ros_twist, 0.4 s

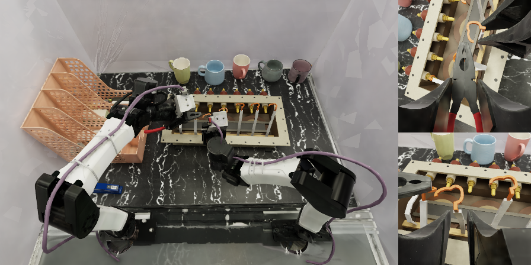R 345 8 171, 99 12 -5, 12 -99 -1, 23. L 342 97 222, 37 -77 -52, -92 -24 -30, 31. Camera -94 31 847, 51 2 -86, 1 -100 -2

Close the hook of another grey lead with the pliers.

right_twist: {linear: {x: 0.001, y: -0.001, z: 0.000}, angular: {x: -0.02, y: 0.00, z: 0.00}}
right_gripper: {position: 0.000}
left_twist: {linear: {x: 0.000, y: 0.000, z: 0.004}, angular: {x: -0.02, y: -0.02, z: -0.02}}
left_gripper: {position: 0.004}
